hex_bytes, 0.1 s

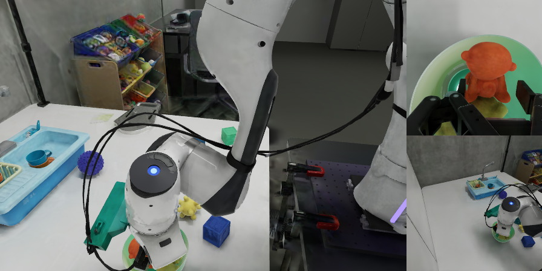R -123 581 409, -15 94 31, 26 -26 93, 63. Camera 646, 0 54 84, 100 0 0

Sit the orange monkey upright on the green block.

7FE7FC80F80080080046B
